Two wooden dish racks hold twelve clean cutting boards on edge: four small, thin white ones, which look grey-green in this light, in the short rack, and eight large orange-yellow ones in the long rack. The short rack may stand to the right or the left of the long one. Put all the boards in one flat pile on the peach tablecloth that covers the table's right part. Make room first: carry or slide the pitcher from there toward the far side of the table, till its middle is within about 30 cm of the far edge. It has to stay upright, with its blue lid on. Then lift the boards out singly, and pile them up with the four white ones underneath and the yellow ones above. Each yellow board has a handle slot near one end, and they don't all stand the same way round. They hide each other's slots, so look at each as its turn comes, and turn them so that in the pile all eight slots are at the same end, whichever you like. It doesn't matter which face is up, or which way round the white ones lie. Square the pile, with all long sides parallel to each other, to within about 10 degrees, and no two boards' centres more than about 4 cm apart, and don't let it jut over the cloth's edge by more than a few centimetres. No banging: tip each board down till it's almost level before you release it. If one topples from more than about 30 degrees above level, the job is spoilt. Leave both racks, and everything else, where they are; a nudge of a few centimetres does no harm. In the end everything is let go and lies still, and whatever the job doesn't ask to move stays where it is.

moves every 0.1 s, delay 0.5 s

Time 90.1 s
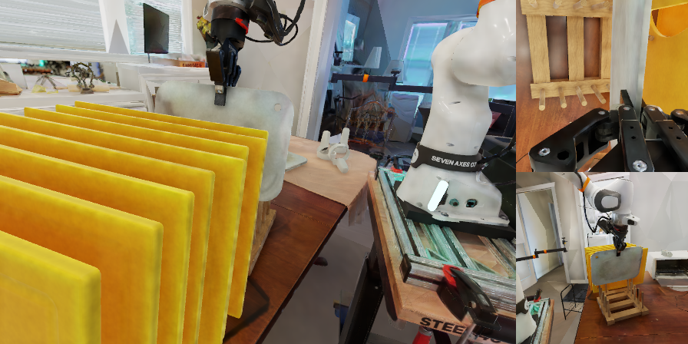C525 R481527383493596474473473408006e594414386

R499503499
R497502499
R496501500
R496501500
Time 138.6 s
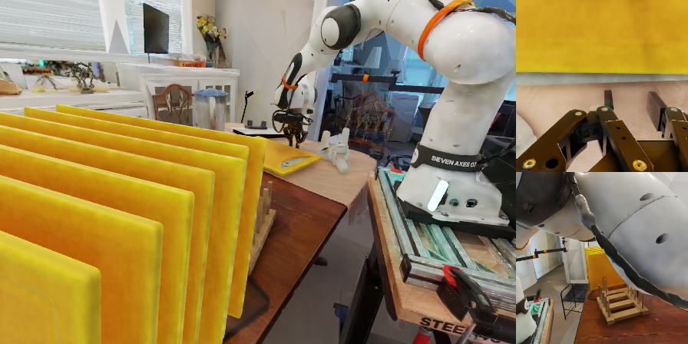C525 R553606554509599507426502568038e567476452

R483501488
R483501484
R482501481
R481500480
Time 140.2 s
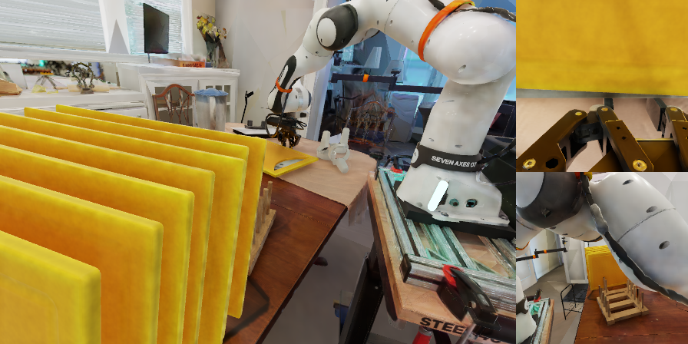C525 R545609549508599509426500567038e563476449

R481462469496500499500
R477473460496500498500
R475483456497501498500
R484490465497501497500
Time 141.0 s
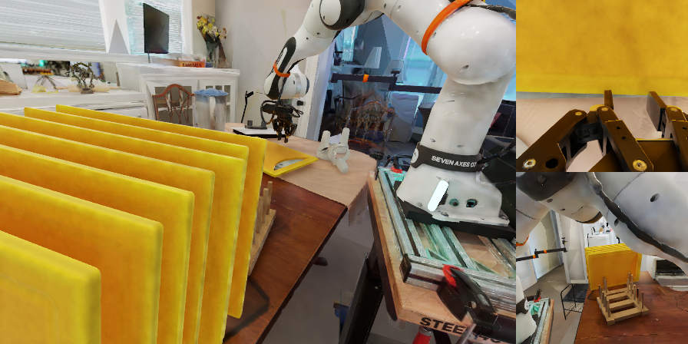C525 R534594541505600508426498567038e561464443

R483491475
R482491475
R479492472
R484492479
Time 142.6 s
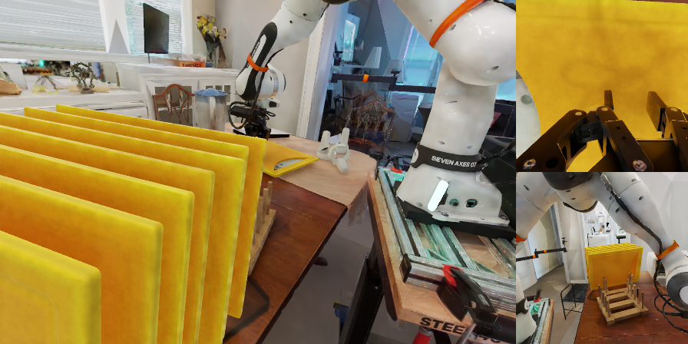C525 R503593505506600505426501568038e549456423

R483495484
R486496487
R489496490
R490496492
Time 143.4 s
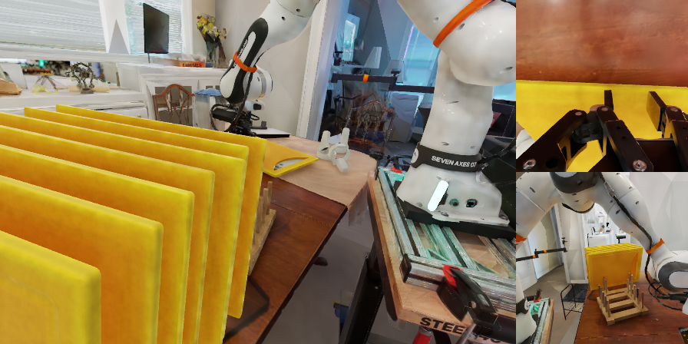C525 R488593489506600506426500568038e545455414

R495497499
R494497499
R495497501
R497497503
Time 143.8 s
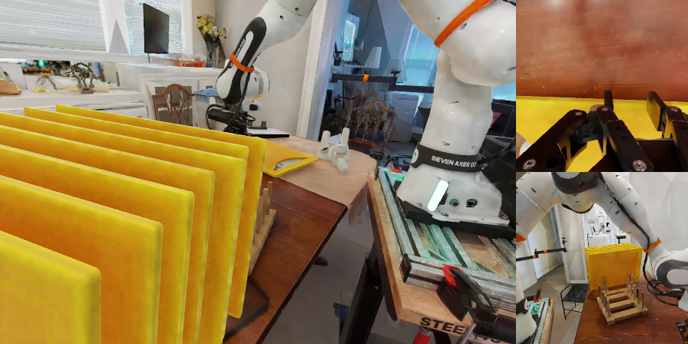C525 R485593485506600506426500568038e544455412

R499497505
R499497506
R500497507
R500497507
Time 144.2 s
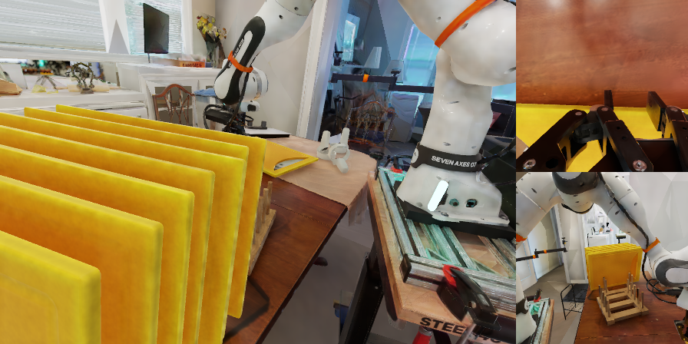C525 R484593483506600506427500568038e543455412

R499497506
R500498504
R500500503
R500501502
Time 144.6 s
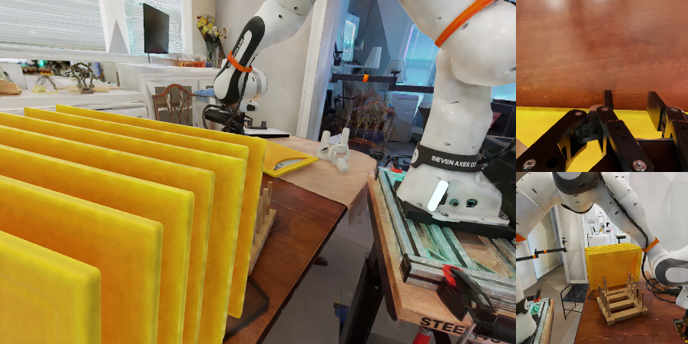C525 R484593483506600506426500568038e543455411

R500502501
R500503501
R500503500
R499503500
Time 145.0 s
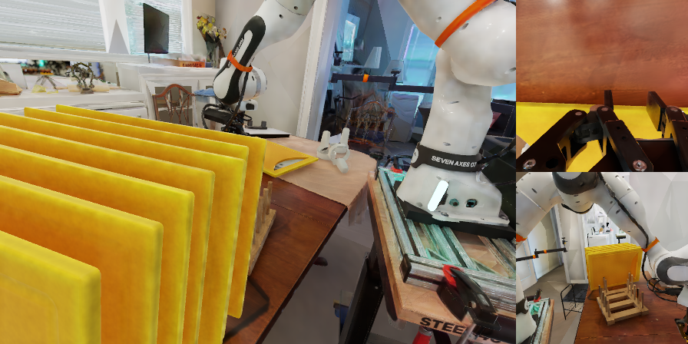C525 R483592484507599507426500568038e543455411

R499501499
hold
hold
hold
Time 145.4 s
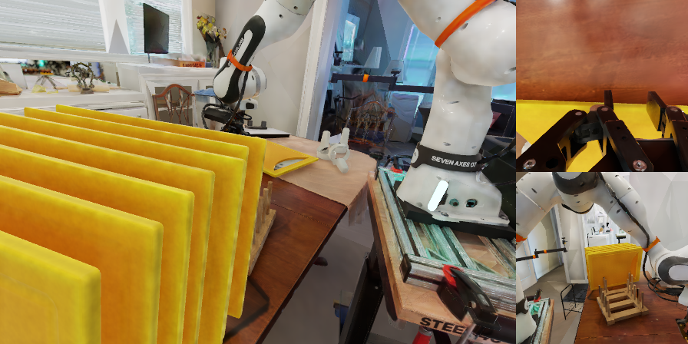C525 R484592485508599507427501568038e543456412

R499512501
R499525502
R499536505
R498542508
R498536510
R497529510501500503500
R498518511501500504500
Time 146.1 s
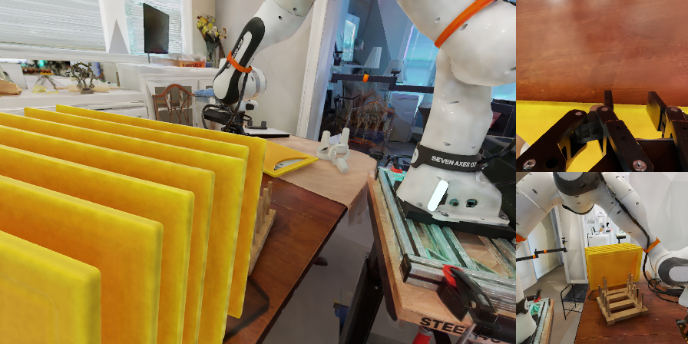C525 R484594485509599507427502568038e542458413

R500509512501500504500
R502503514501500504500
R504501514501499504500
R506501515501498504500
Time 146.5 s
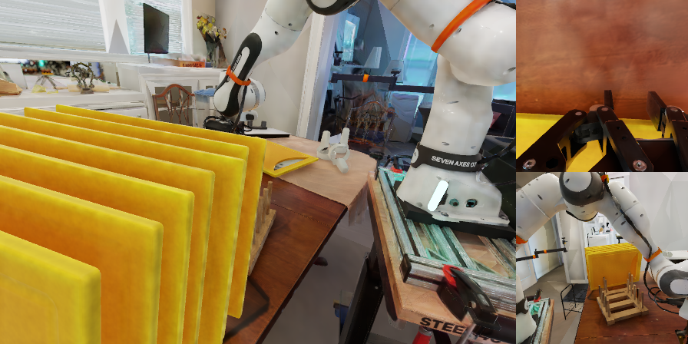C525 R486605486511599506427504568038e541464415

R508501516501498504500
R511501519501498503500
R513501520501498503500
R513501519501497503500
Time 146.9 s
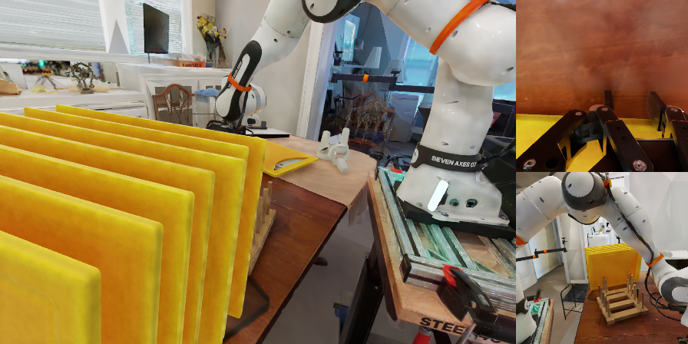C525 R487607489511599506428503569038e540466417

R512501518501497503500
R510501515501497503500
R508501513501498503500
R505501510501498503500
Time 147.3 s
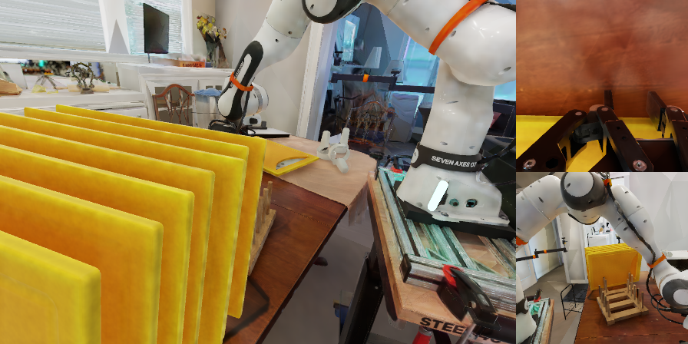C525 R490607491510599506428503570038e541466419

R503501507501498503500
R502501506501498503500
R502501505501498503500
R499498502501498503500
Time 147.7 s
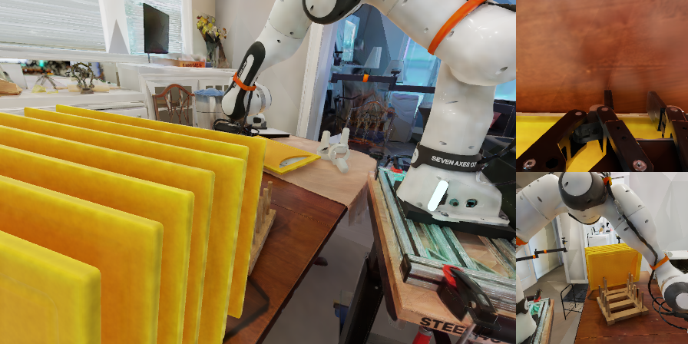C525 R493607495510599506428503569038e542466421

R496496498501498503500
R494478491501498503500
R492461485501498502500
R490441476
R493426468
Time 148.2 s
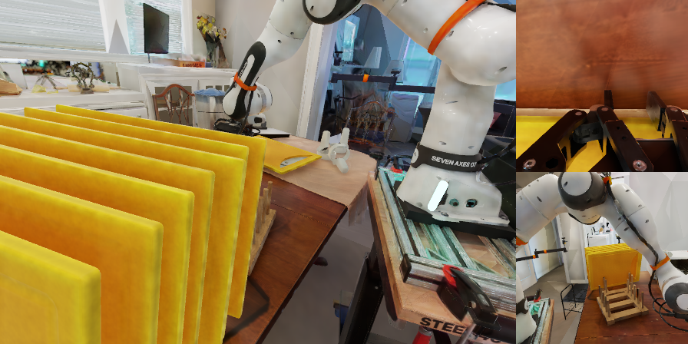C525 R493607496510599506428503569038e543466421

R500441470
R508460475
R513481483
R516493489
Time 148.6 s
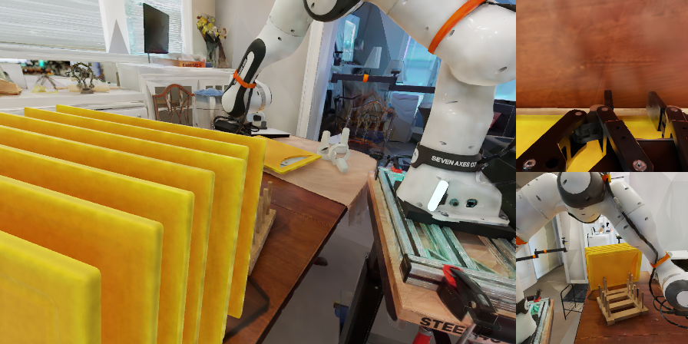C525 R490601496507599508427500568038e544462419

R514497492
R510496493
R506494493
R503493494
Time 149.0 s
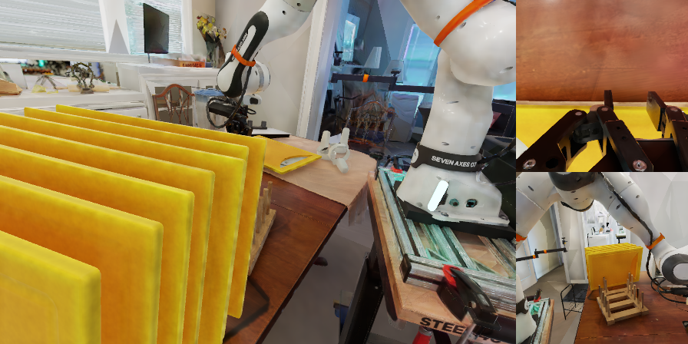C525 R486587490505600507426499567038e546453414

R501494496
R501496498
hold
hold
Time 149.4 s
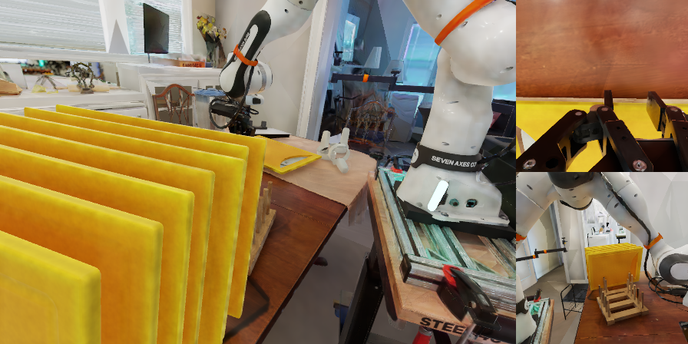C525 R489588489508599507426501568038e546452413

R500502502
R499502501
R499502501
R498502501
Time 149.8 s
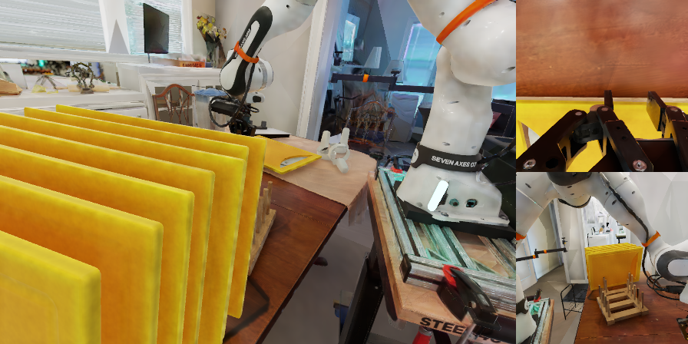C525 R490586488508599507427501568038e547450412

R498502501
R498502501
R498502501
R498502501
R509502512500500501528
R519502523500500501528
R529502533500501501525
R525502530500500501516
R527502531500499501506
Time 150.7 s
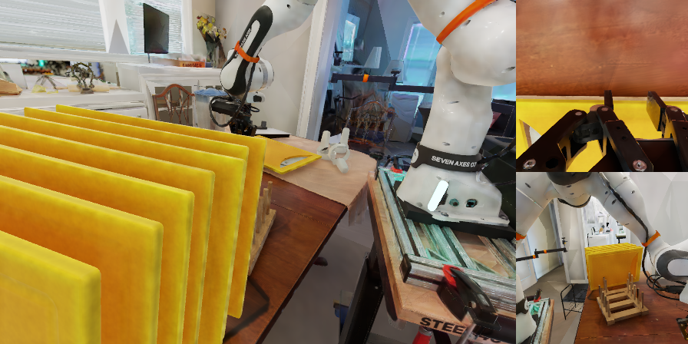C525 R490586488508599507427501568038e547450412

R526502530
R528503533
R522503527
R523504529
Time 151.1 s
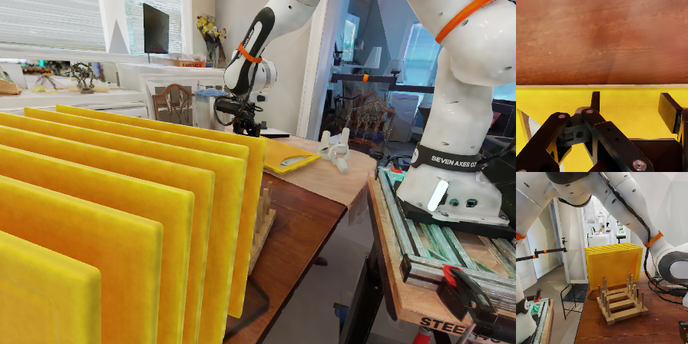C525 R495586493508599507428501570063e548450415

R524504531
R527505535501499502500
R520505530
R520505532
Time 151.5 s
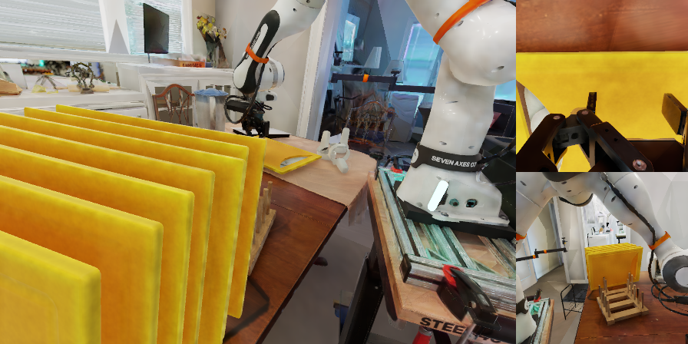C525 R505586503509599506429502570066e551450420

R520506535501498502500
R523507538501498502500
R517507532501498503500
R519508533501499503500
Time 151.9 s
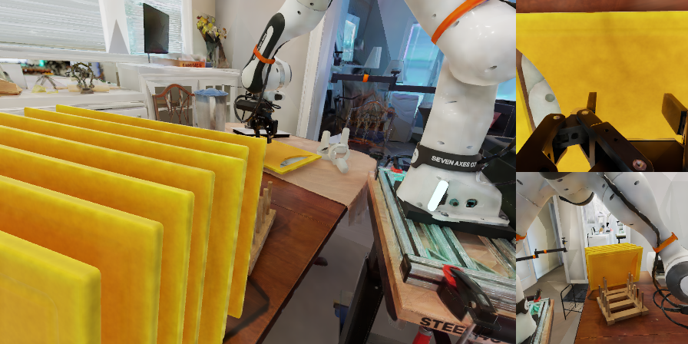C525 R514586511510599506430503571066e553450424

R520508534501499503500
R522509537501499503500
R516509531500498503500
R517510532500498503500
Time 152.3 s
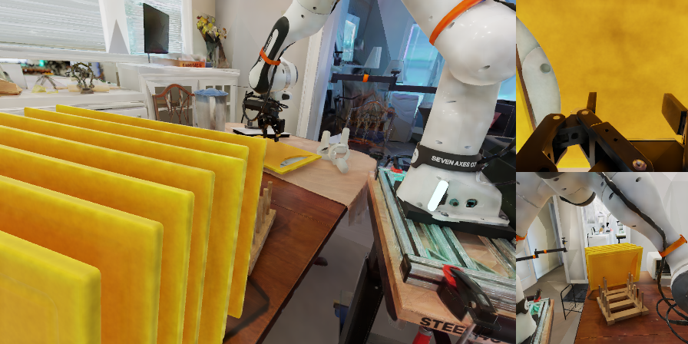C525 R521587518510599506430503571066e556451428

R518511533500499503500
R521512536499499503500
R516510530499499503500
R517511531499499504500
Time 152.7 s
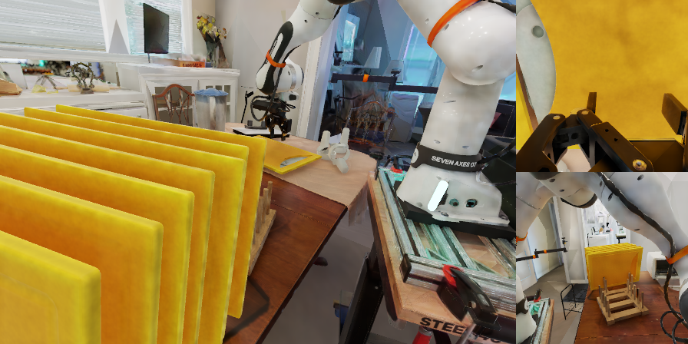C525 R531588528511599507430503572066e558454434

R518512532499499504500
R519513533499499504500
R515513528499498504500
R512513526499498504500
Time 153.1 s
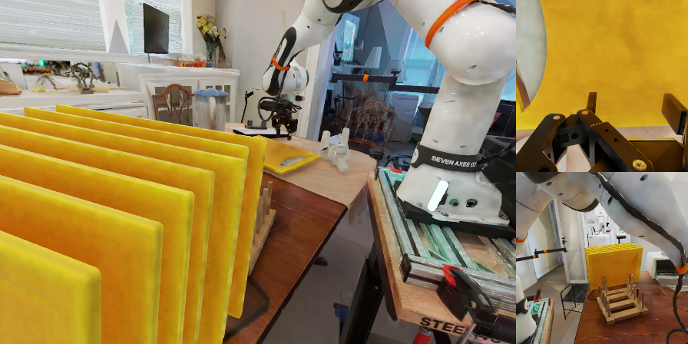C525 R539589537511599507431502572066e561458439

R508512523499498504500
R506511521499498504500
R504510519499498504500
R503510516499498504500
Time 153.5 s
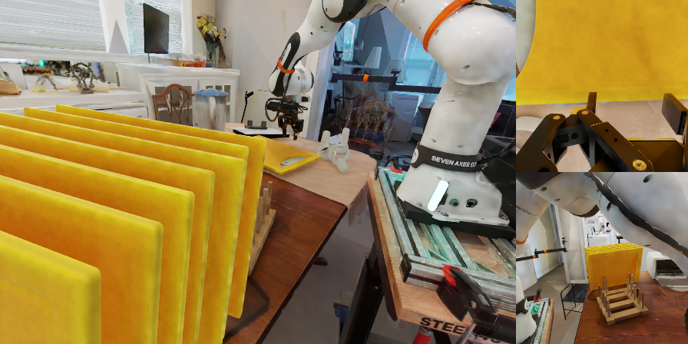C525 R547591545511599508432502573066e564461443

R501509514498498504500
R500509512498499504500
R499508511499499504500
R499508511499498504500
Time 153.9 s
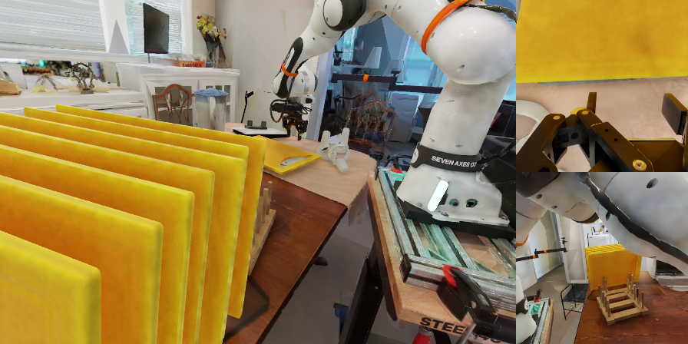C525 R552593550511599508432502573066e566465447

R499508510499498504500
R498507508499498504500
R496506506499498504500
R494506505499498504500
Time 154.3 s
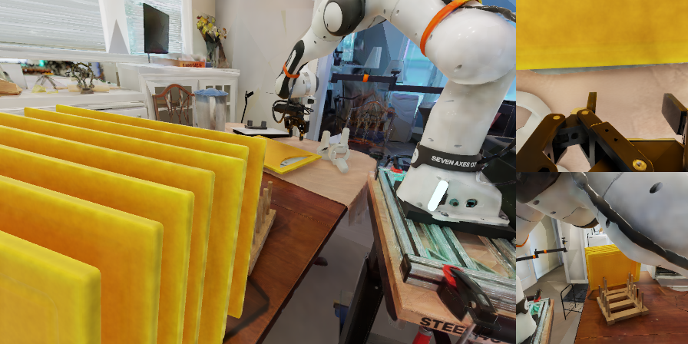C525 R554594553512599507432503573066e567467449

R493505503499498504500
R493505503499498504500
R494505502499498504500
R496505503499498504500
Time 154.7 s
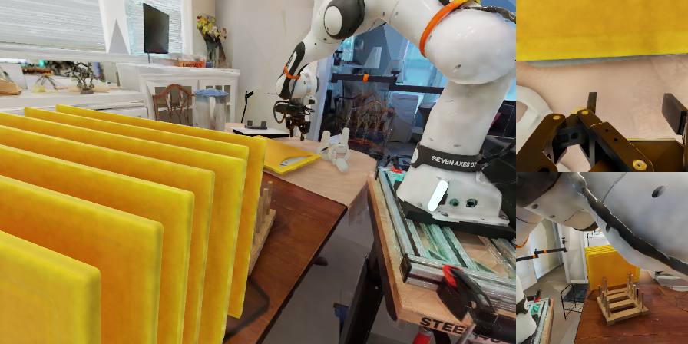C525 R556595555512599507432503573066e568469450

R498503502
R499502502
hold
hold
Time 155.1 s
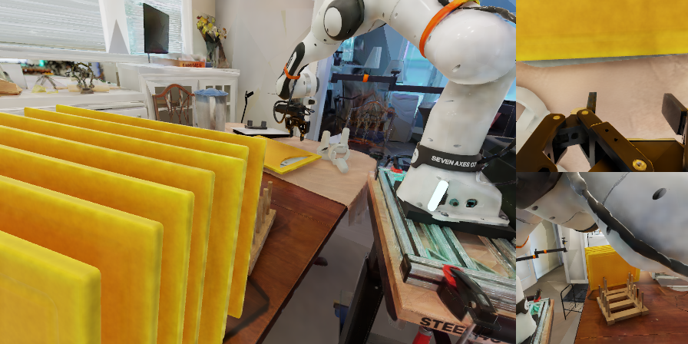C525 R555595556510599507431502573066e568470451

hold
hold
hold
hold
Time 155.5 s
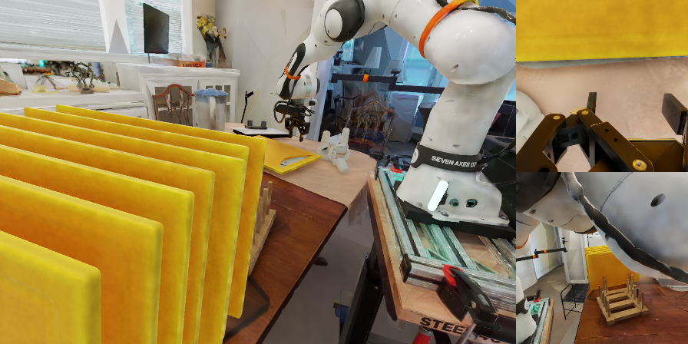C525 R555596556508600506431501572066e569471452

R501514499
R501529499
R501529500
R500531502
R499528505
R497521506503501500500
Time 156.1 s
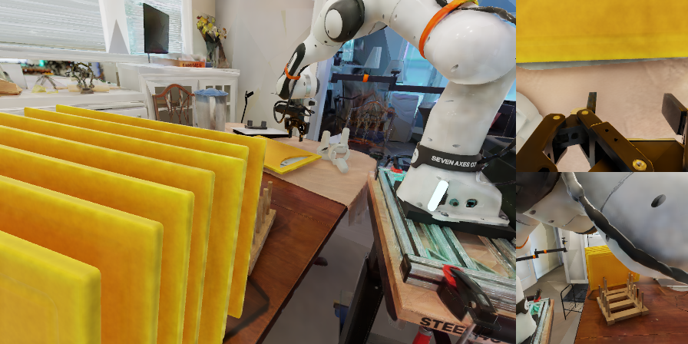C525 R554596556507600506430501572066e569472452

R495515506504501500500
R492509504504501501500
R490504500504501501500
R488501497504501501500
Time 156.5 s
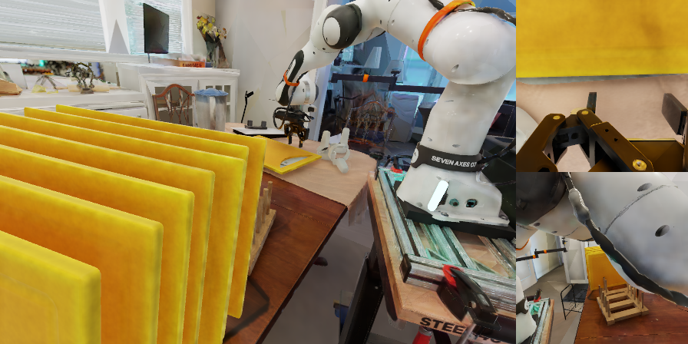C525 R555605554508600503430503572066e569476453

R487500493503501500500
R485500489503502500500
R483500485503502500500
R482500482503502500500
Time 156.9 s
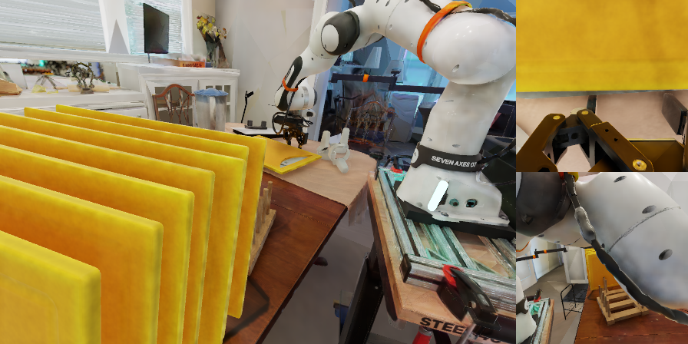C525 R554609553508600503430503571066e568479453

R483499481503503500500
R485497481502503500500
R487497480502503500500
R489497483502503500500
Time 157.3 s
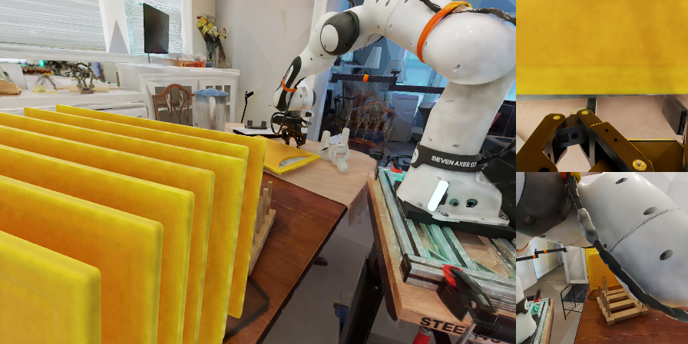C525 R551609553508600504429502570066e567479453

R492497484502503500500
R494497486502503500500
R495497488502503500500
R496497489501503500500
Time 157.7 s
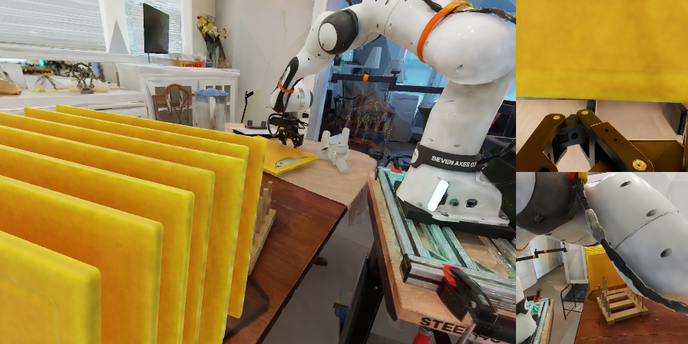C525 R547610550508600505429502570066e565479451

R496497489501503500500
R498494491501503500500
R501491495501503500500
R504478497
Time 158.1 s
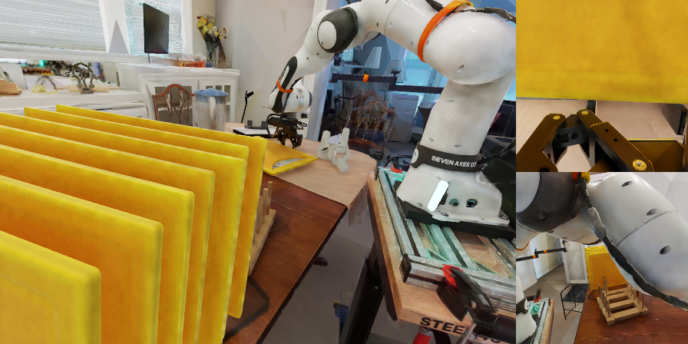C525 R546610549508600506429502570066e565478451

R507466499
R508457490
R509452479
R511462463498501498485
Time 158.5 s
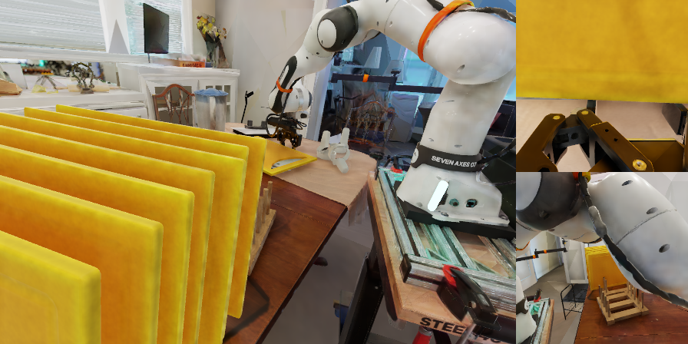C525 R545609548507600506430501571066e564476450

R512473452498501498485
R514483445498501498488
R516490458
R516491459499502499500
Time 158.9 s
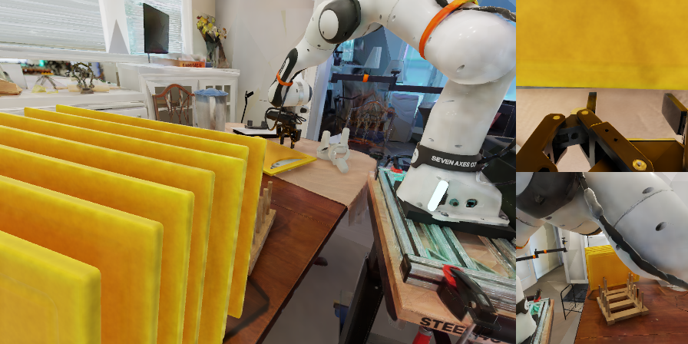C525 R543602548505600507430498572066e564471448

R516490459
R514488456500503501500
R512489466
R511488464
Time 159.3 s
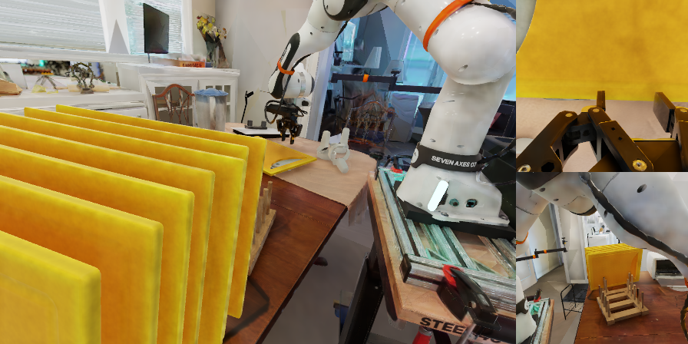C525 R542594535505600504430500571051e563458441

R510487462500502501500
R509487456
R508488466500503501500
R508490465500503501500
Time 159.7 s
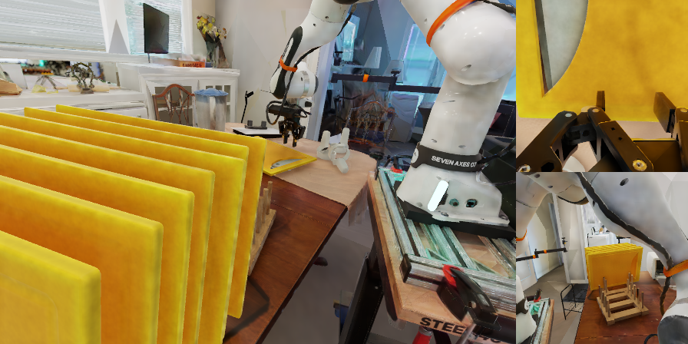C525 R543593523505600503431501572051e564451436

R508491463500503502500
R508493461500503502500
R507494468
R506493472
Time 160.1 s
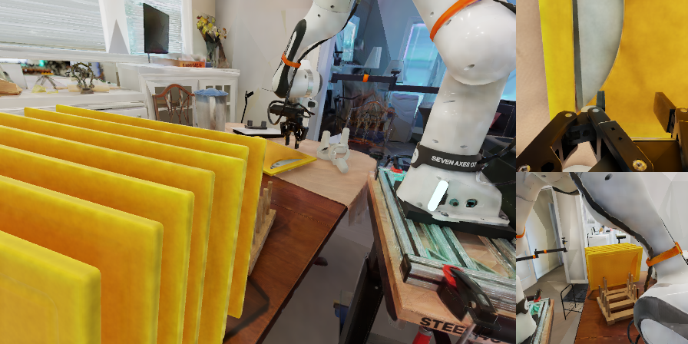C525 R543591511504600501431502572051e565444431

R505493477
R504494480501502502500
R504494483501502502500
R504494488
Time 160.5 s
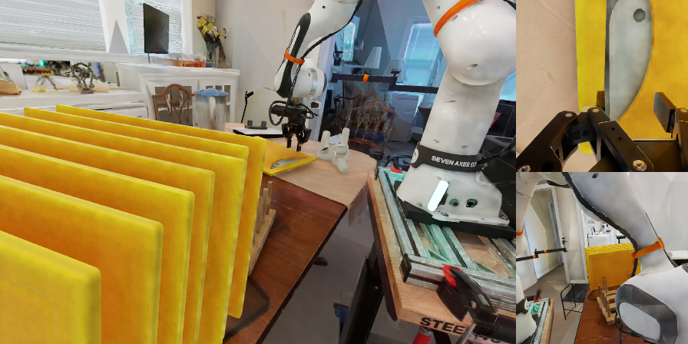C525 R544590501503600499432502573051e566440427

R504494492
R504494494
R503495494
R503495495
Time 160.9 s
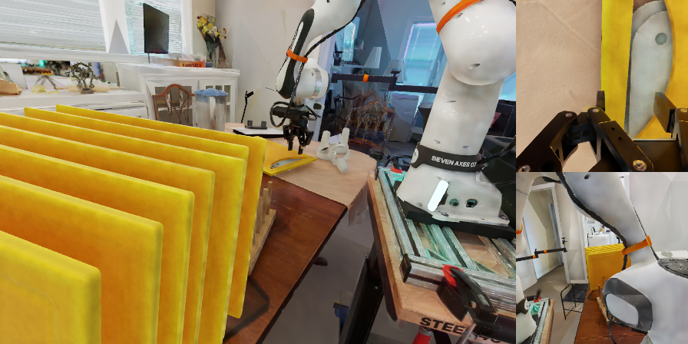C525 R544590491502600498432502573051e567436423

R502496495
R502495498502502501500
R502495501502502501500
R502495504502502501500
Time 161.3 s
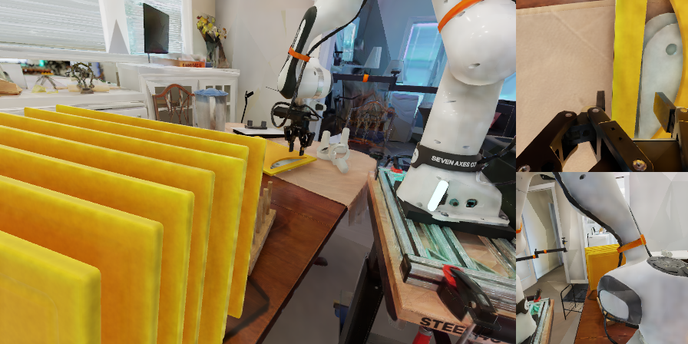C525 R544590488501600498432502573051e568435422

R502495505502502501500
R502496506
R502497505
R503498503
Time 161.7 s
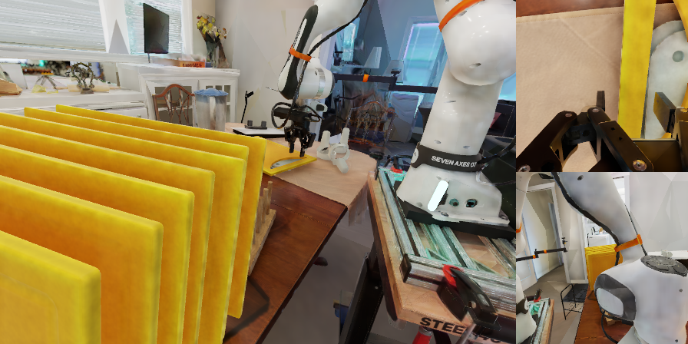C525 R544590485501600498432502573051e568434421

R503499503
R503499502
R502500502
hold
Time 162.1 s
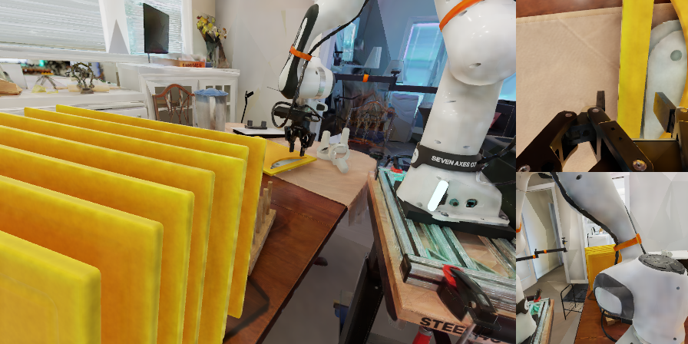C525 R544589485501600499433501574051e569433420

hold
hold
hold
R498515503
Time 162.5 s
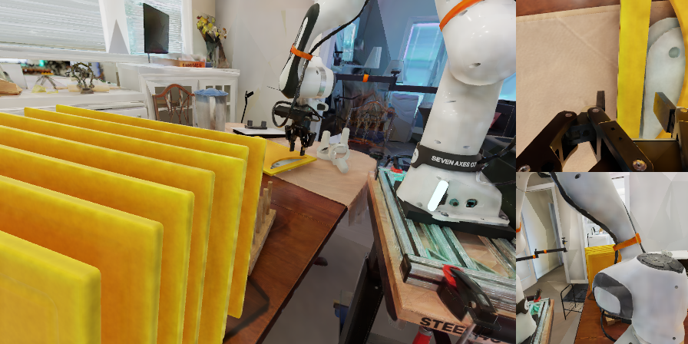C525 R545589486500600500433500575051e569433420

R496529505499498500500
R495539506
R494546509
R494543509
R494537508
R494528507
R495520506
